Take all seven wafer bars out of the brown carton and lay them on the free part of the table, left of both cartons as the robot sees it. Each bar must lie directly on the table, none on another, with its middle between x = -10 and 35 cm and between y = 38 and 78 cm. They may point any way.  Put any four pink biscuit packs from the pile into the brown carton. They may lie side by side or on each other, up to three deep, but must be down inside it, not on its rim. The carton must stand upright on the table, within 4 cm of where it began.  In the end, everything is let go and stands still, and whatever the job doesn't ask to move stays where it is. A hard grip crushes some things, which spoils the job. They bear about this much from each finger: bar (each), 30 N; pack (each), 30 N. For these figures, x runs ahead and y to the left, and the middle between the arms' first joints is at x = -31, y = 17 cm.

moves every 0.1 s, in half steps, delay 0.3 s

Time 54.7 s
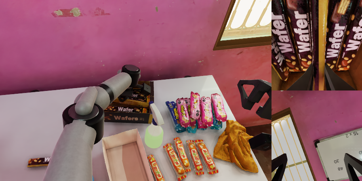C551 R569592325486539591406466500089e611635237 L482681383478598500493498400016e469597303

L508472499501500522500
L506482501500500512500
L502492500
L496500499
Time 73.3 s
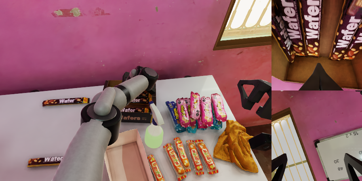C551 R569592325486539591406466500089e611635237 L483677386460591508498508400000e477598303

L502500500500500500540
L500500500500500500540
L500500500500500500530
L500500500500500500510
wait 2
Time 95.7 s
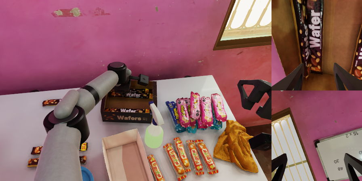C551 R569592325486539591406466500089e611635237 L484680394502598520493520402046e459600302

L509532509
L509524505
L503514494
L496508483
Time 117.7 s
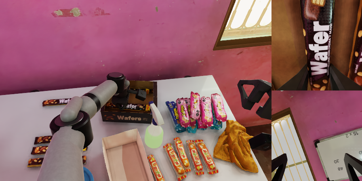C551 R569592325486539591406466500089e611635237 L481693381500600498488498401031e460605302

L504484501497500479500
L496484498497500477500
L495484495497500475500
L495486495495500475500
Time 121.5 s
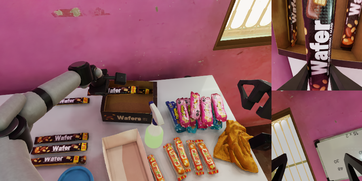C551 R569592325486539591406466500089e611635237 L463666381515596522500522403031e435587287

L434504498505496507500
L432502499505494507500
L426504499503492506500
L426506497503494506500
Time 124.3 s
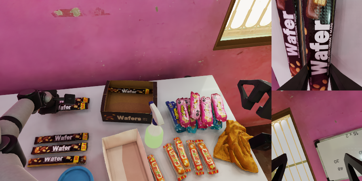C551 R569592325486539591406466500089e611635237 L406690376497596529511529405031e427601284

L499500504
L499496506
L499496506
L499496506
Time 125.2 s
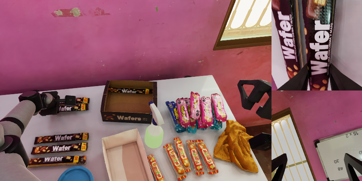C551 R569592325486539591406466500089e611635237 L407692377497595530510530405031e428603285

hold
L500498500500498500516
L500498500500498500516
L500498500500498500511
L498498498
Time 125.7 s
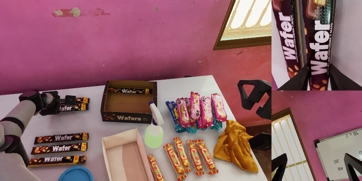C551 R569592325486539591406466500089e611635237 L407692377497595530510530405033e428603285

L499476492
L501452490
L519420490494502501500
L528404485488502502500
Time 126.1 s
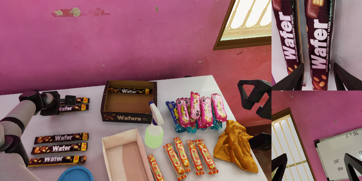C551 R569592325486539591406466500089e611635237 L407692377497595530510530405046e427602284

L560406491482506500500
L575414495480508499500
L577440496480506499500
L581458498482508500500
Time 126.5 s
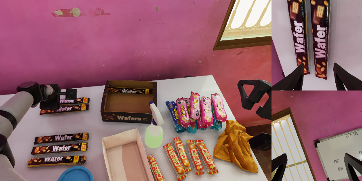C551 R569592325486539591406466500089e611635237 L412678375498597525509525404046e426593281

L553480497490506499500
L545492494492502499500
L549496492490500501500
L560492491488502500500
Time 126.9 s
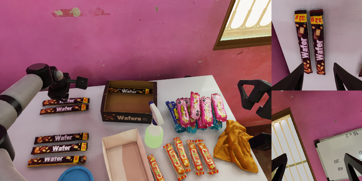C551 R569592325486539591406466500089e611635237 L426666375499599515504515401046e429586282

L579488498490506499500
L575492495490506499500
L566494492488504498500
L564492492488502500500
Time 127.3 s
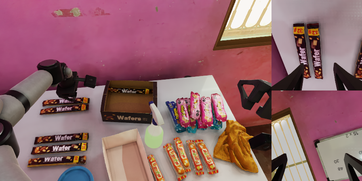C551 R569592325486539591406466500089e611635237 L434664375499600509503509400046e432584284

L565490494490502501500
L569490495490504499500
L569492493488504498500
L567492492488504498500
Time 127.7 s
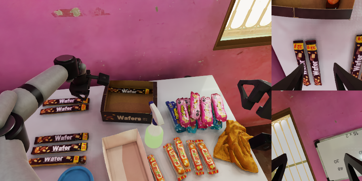C551 R569592325486539591406466500089e611635237 L447663374499600503501503400046e436584287

L567490494490504501500
L561488496490502501500
L559486495490502501500
L559486495490502499500
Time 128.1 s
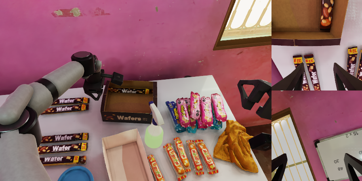C551 R569592325486539591406466500089e611635237 L460662373499600496497496400046e441583291

L561488498490500499500
L561488498490500501500
L557490495492502501500
L539492497
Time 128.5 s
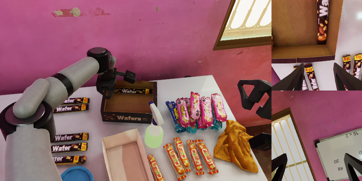C551 R569592325486539591406466500089e611635237 L471660373499600490495490401046e448583294

L527498497496500501500e531494508
L521506497494498501500e531496508
L521506497
L521506495
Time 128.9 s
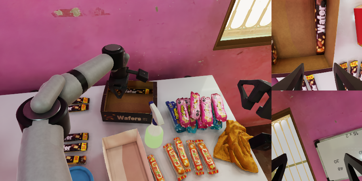C551 R569592325486539591406466500089e611635237 L482659373500599486493486401046e454583297

L507510495
L497516496
L495520495
L497522494
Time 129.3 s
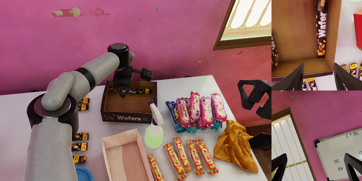C551 R569592325486539591406466500089e611635237 L485659373499599486493486401046e458583298

L499520496e512502503
L498518498e514500502
L502508498
hold
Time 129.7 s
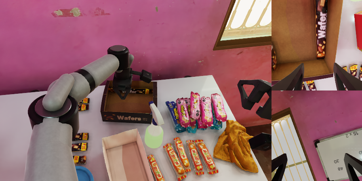C551 R569592325486539591406466500089e611635237 L485662373499599485494485401046e458584298

hold
hold
hold
hold
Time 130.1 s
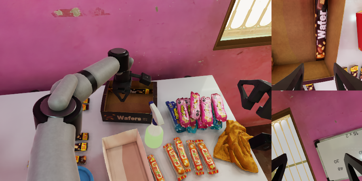C551 R569592325486539591406466500089e611635237 L484664372499599484494484402046e459585298

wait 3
L498512500
L496522498
L490542497
L487560494496498499500
L483570490
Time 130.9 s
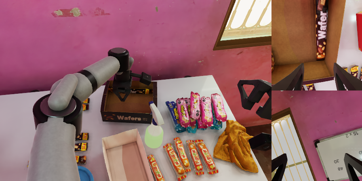C551 R569592325486539591406466500089e611635237 L485664373499599485494485401046e459585298

L483568492
L487564492
L487566492
L490566487
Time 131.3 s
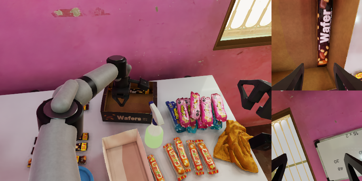C551 R569592325486539591406466500089e611635237 L483674372500599484495484401046e459590300

L494566485498498502500
L497554490
L497542494
L498522504502500500500
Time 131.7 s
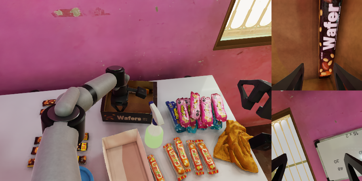C551 R569592325486539591406466500089e611635237 L481685371500599483495484401046e459596301

L498510514506500501500
L497508522512500502500
L497510524514500500500
L497510524508500499500
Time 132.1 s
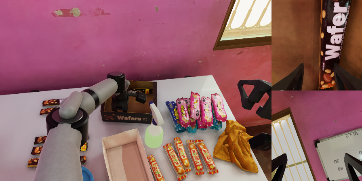C551 R569592325486539591406466500089e611635237 L481691371500599484495484401046e460599301

L497512522
L499498508
L503482494
L502468472502506500500
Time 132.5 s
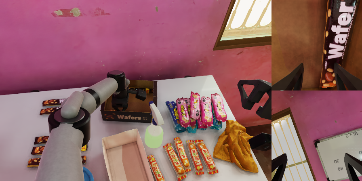C551 R569592325486539591406466500089e611635237 L481690377500600492495492400047e460599302

L495460457508510501500
L479482471506504503500
L472500494
L484514502
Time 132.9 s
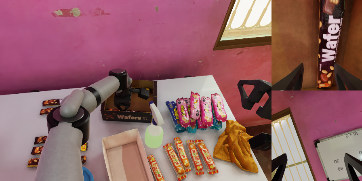C551 R569592325486539591406466500089e611635237 L485687374501600493490493401047e460597301

L490514497
L490510497
L492506499
L494506499
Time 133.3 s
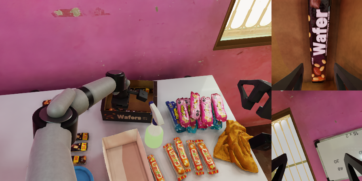C551 R569592325486539591406466500089e611635237 L482685372501600494490495401047e455594299

L492504499
L494504499
L496502499
hold
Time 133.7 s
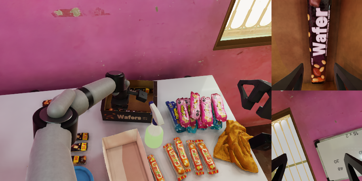C551 R569592325486539591406466500089e611635237 L482686372501600494490495401047e455594299

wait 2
L499508506
L498516512496502499500
L503530506
L515536496
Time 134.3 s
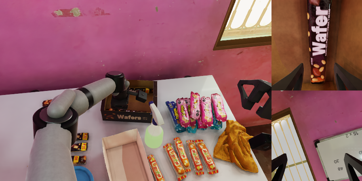C551 R569592325486539591406466500089e611635237 L481687372500600494491494401047e455595299

L519524492498504498495
L512508498500502498495
L508498503500502498493
L508496503500502498493
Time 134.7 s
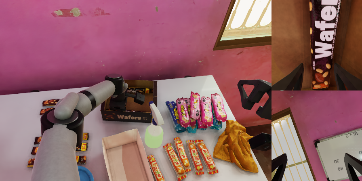C551 R569592325486539591406466500089e611635237 L480692373499600492491492401046e457599300

L506496503500502500493
L508496501500502498493
L508498501500502498493
L506498499500502498493
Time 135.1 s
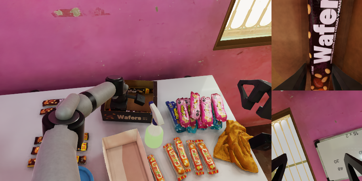C551 R569592325486539591406466500089e611635237 L480693373499600492491492401036e457600301

L502498498500502500495
L500500500500500500495
L501494508499500494507
L496488516500500488500
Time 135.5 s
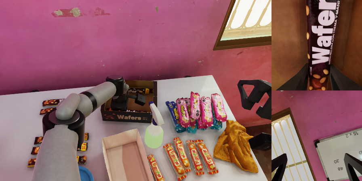C551 R569592325486539591406466500089e611635237 L480693373499600492490492401032e457600301

L490486515498498482500
L489488511497498479500
L481490504495498477500
L480492497495496477500
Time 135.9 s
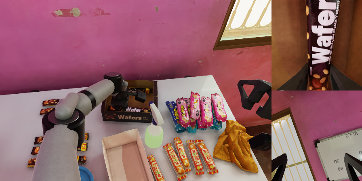C551 R569592325486539591406466500089e611635237 L482691376506600493488494401032e457600301

L484492496495496477500
L486490496495498477500
L486488496495498473500
L482488496496498471500
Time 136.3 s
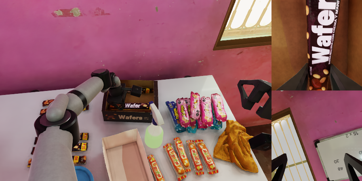C551 R569592325486539591406466500089e611635237 L482687377522597491487494401032e453600300

L482498496496496483500
L484506496497496496500
L494506497
L498502498
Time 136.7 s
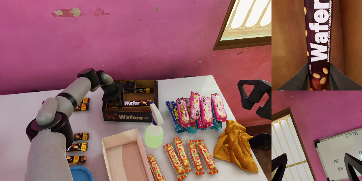C551 R569592325486539591406466500089e611635237 L481684377539592490486495401031e449602299

L498502498
L498504498
hold
hold
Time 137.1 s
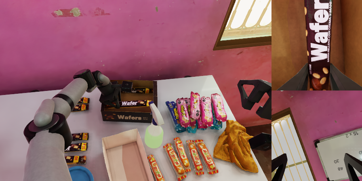C551 R569592325486539591406466500089e611635237 L479684377540591490487494401031e448602299

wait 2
L514484498
L529466498500500502500
L540438499507500511500
L542414505516498516500
L531412508526498519500
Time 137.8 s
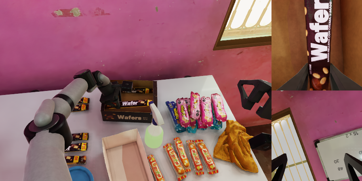C551 R569592325486539591406466500089e611635237 L480684376540591489488493401031e448601298

L507422507529494524500
L477448503521492523500
L468462500516492516500
L452480498511492511500
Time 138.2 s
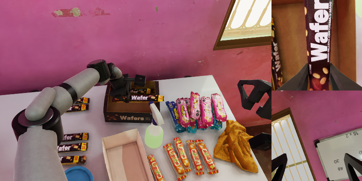C551 R569592325486539591406466500089e611635237 L489670376531595498489502401031e447591296

L440494492505494509500
L432500493501494506500
L434500494503496506500
L437498492503498506500
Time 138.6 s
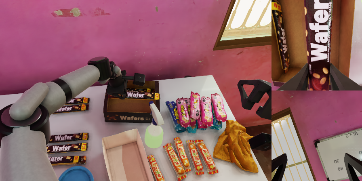C551 R569592325486539591406466500089e611635237 L483665375521598507493509401031e444583292

L438498492503498506500
L438498494503496506500
L438498492503496506500
L438498492503498506500
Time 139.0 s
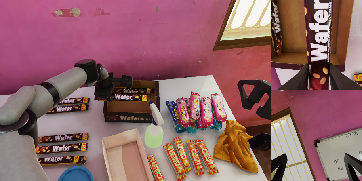C551 R569592325486539591406466500089e611635237 L470666373517598508497508400031e440582289

L438498494503498506500
L438498494503498506500
L436500494501496506500
L428500493501494506500
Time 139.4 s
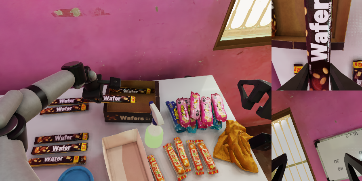C551 R569592325486539591406466500089e611635237 L459667372513599508500509400031e436581286

L426502493501494506500
L431502489501496506500
L433504489501496506500
L433506489501496506500
